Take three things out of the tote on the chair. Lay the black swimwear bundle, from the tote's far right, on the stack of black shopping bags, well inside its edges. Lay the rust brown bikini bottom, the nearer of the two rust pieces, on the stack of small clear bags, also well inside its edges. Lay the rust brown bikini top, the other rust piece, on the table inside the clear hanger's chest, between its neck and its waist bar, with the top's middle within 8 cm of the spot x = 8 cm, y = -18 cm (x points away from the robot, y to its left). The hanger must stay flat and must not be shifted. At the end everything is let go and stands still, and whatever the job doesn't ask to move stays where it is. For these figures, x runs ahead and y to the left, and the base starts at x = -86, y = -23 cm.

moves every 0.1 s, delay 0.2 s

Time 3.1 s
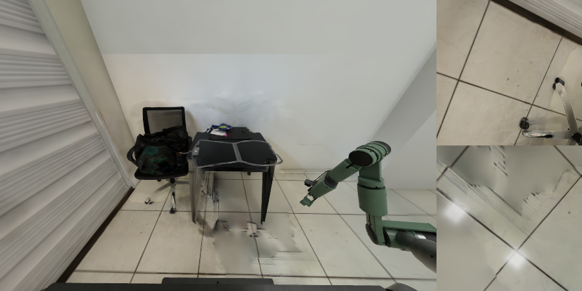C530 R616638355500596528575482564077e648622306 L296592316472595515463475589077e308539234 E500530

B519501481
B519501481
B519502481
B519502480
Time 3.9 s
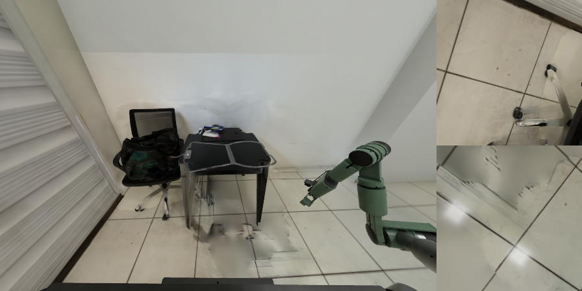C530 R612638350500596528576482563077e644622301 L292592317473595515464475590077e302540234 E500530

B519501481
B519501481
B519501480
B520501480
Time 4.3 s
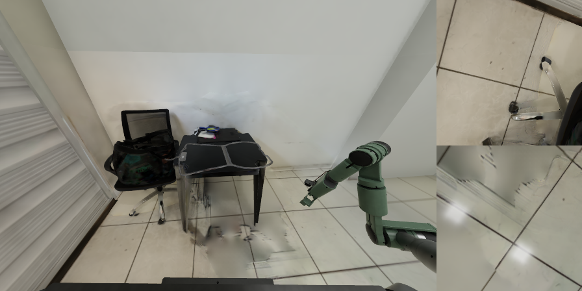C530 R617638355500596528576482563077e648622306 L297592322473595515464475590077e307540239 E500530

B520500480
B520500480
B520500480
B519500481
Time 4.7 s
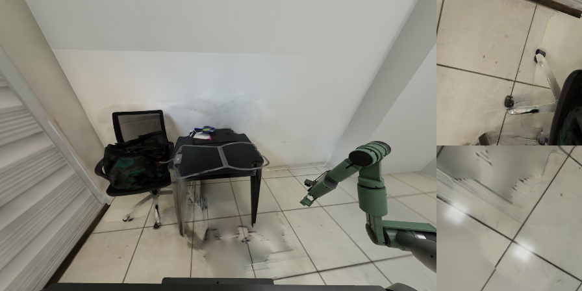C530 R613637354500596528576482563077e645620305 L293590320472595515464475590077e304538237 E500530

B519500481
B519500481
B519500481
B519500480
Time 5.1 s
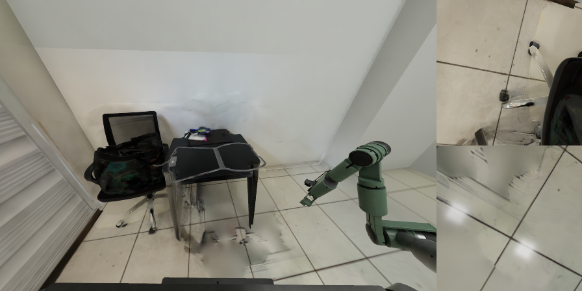C530 R611639352500596528576482562077e643623303 L291593318473595515464475590077e301541236 E500530

B519500480
B519500480
B520500480
B520500480
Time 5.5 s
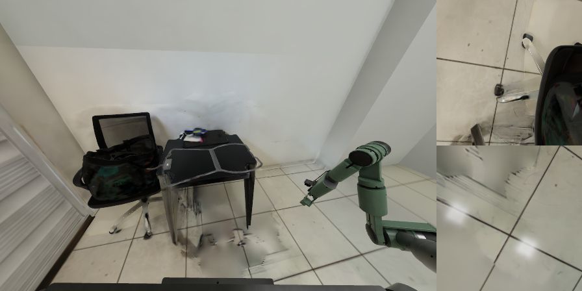C530 R615642358500596528575481563077e647625309 L295595323472595515463475590077e306543240 E500530

B520500480
B520500481
B519500481
B519500481
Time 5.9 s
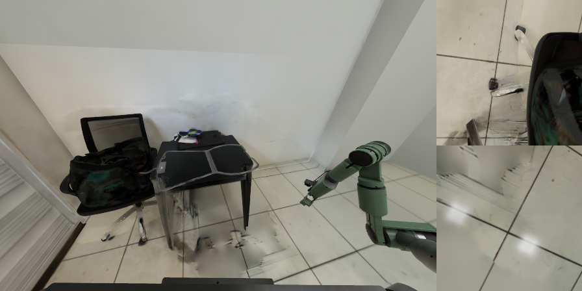C530 R612636354500596528575482563077e644620305 L293590317472595515463475589077e303538235 E500530

B519500480
B519500480
B520500480
B520500480
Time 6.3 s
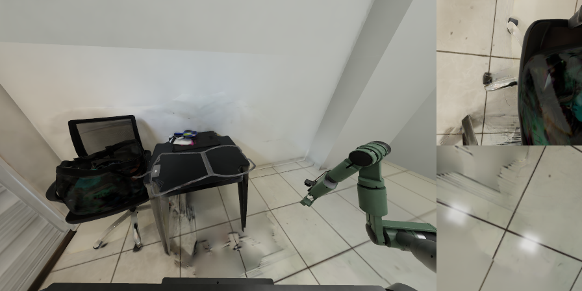C530 R612639353500596528575481564077e644623304 L292593315472595515463475589077e304541232 E500530

B520500481
B519500481
B519500481
B519500480
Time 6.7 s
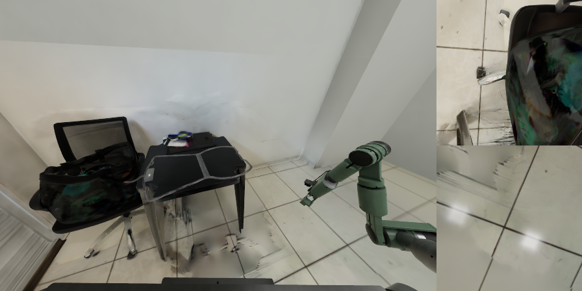C530 R612638352500596528576482563077e644622303 L292592318472595515464475590077e302539235 E500530

B519500480
B520500480
B520500480
B520500480
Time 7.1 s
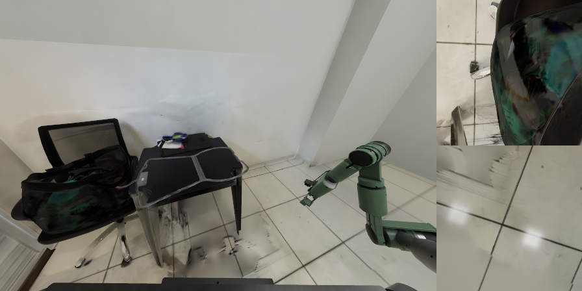C530 R614638355500596528575481563077e646621306 L295591319472595515463475590077e305539237 E500530

B520500480
B519500481
B519500481
B519500481
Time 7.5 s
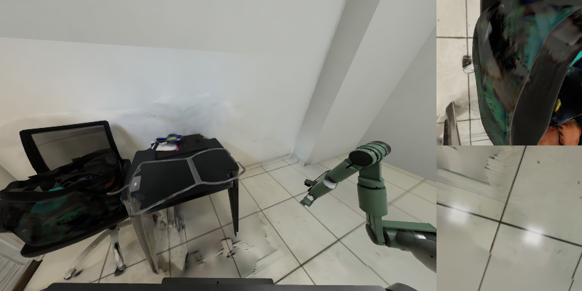C530 R613638353500596528575482563077e646621304 L294591317472595515463475590077e305539234 E500530

B519500481
B520500480
B520500480
B520500480
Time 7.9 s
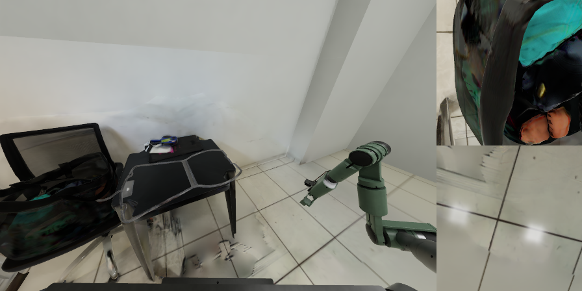C531 R610639350500596528575482563077e642623301 L290593315472595515463475590077e301541232 E500530

B520501480
B519501480
B519501481
B519500481
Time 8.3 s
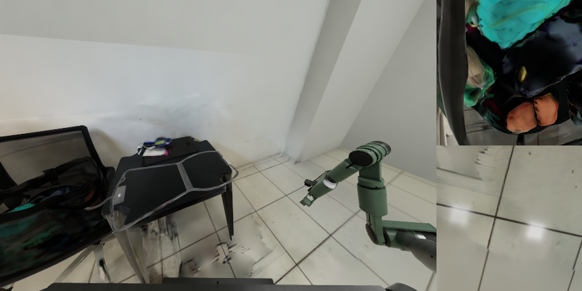C530 R611643350500596528575482563077e644627301 L292597313472595515463475589077e303545231 E500530

B520500481
B520500481
B520500480
B520500480
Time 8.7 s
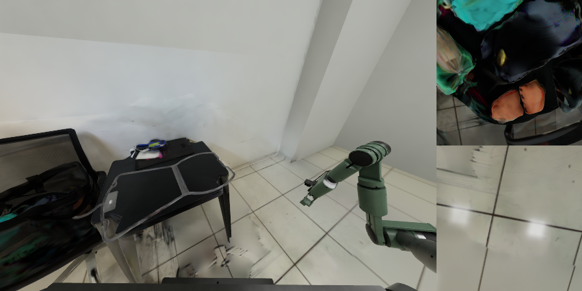C530 R609636352500596528576481562077e640620303 L289590320473595515464475590077e298538238 E500530

B519500480
B519500480
B519500480
B520501481
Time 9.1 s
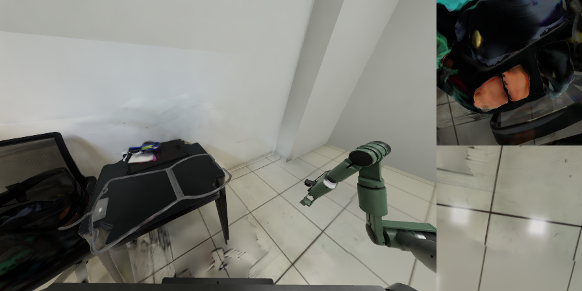C530 R612638352500596528576481562077e643622303 L292592320473595515464475590077e302540237 E500530

B520501481
B520501481
B515500486
B510500491
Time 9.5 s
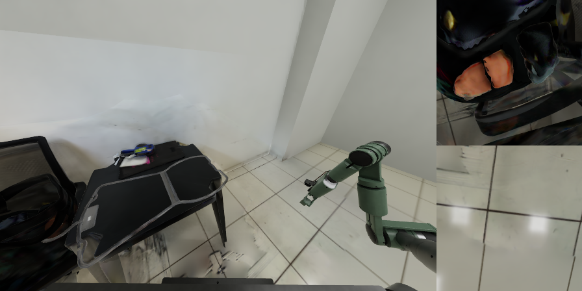C530 R614638354500596528575481563077e647621306 L295591317472595515463475589077e306539234 E500530

B505500495
hold
hold
hold
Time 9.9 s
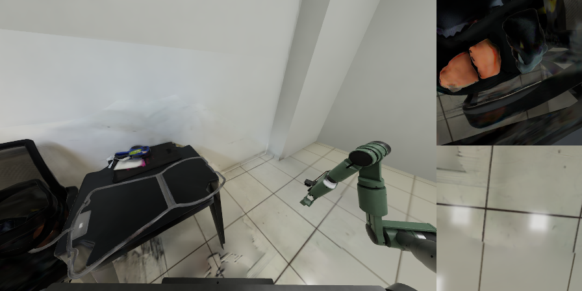C530 R613639351500596528576481563077e645622302 L293592318473595515464475590077e303540235 E500530

hold
L498502501501499500500e500501499
L493508503502497501500e500503498
L488515505503495501500e500506497
L483521508504492501500e500509497
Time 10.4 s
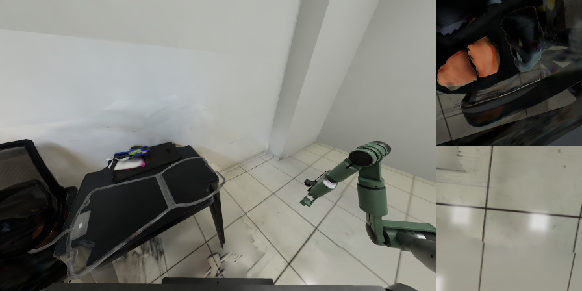C530 R613639351500596528576481563077e645622302 L293594318473595516463474589077e303541234 E500530

L480527510505490501500e500512497
L479534510505491500500e500515496
L479539510505491500500e500518496
L482543512506491500500e500520497
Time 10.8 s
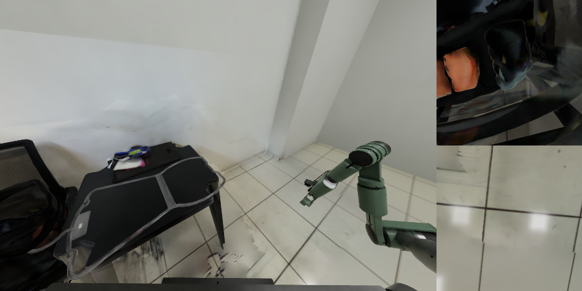C530 R613639351500596528576481563077e645622302 L285604322469594518452469582077e303545233 E500530

L487547513506492499500e500522497
L492548512506494498500e500523498
L498548513506496498500e501523499
L503546513505497498500e501522501
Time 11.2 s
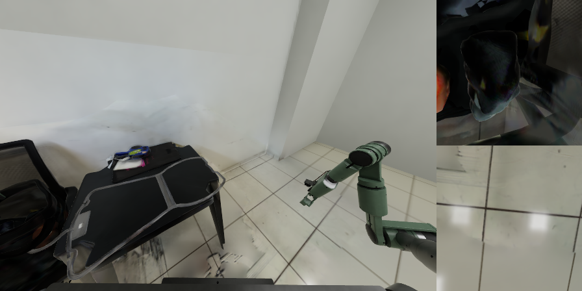C530 R613639351500596528576481563077e645622302 L278623327468592522442463572077e303553232 E500530

L507541512504498497500e501520502
L510534511504499497500e501517502
L509525509503499498500e501513502
L506515505e500508502
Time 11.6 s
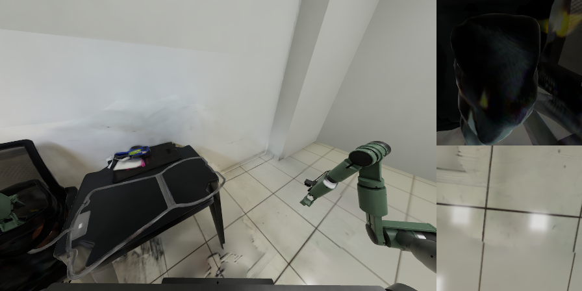C530 R613639351500596528576481563077e645622302 L280642332470592527437460566077e304562232 E500530

L502505502e500503500
hold
hold
hold
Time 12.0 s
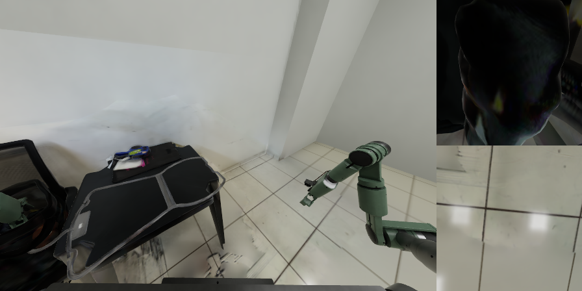C530 R613639351500596528576481563077e645622302 L282648334471592528436460565077e304565233 E500530

hold
L499505503500501499500
L497510505
L496511504
L497511504e501511502
L497510504e502513502
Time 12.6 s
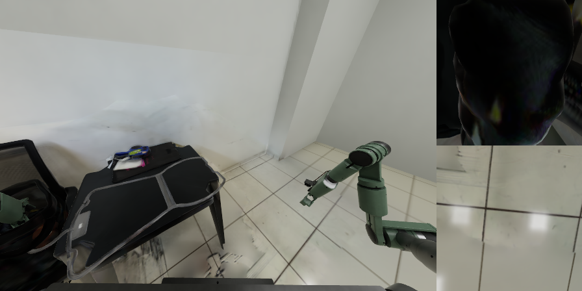C530 R613639351500596528576481563077e645622302 L281650335473592529436460565077e304566234 E500530

L497510505
L496511504
L497510503
L498507502
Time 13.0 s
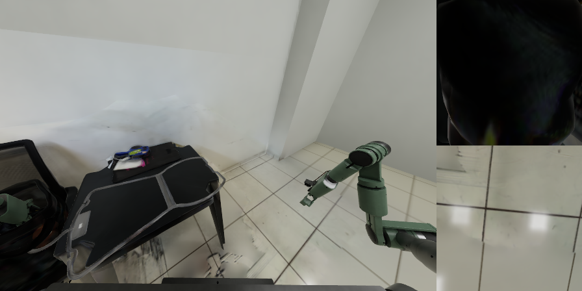C530 R613639351500596528576481563077e645622302 L280655337473592529436460566077e304569235 E500530

L499504502e502511499
L499502501501500500495e502511498
L500500501501500500495
L500500499500500500495
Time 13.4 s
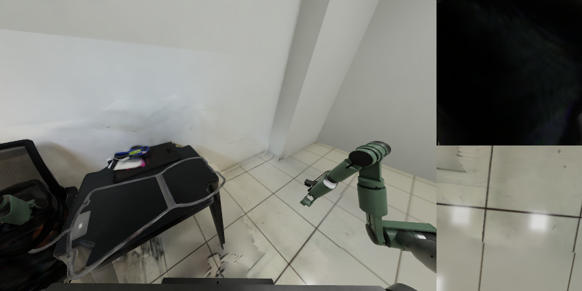C530 R613639351500596528576481563077e645622302 L279657338473592529436460565076e304572236 E500530

L500500500500500500490
L500500500500500500490
L500501500500500500490
L500501500500500500490
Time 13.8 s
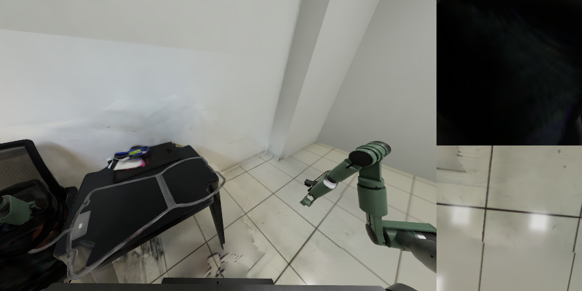C530 R613639351500596528576481563077e645622302 L279657338472591530436460565069e304572236 E500530

L500500500500500500495
L500500500500500500495
L500495498500500500495
L500490496500500500505
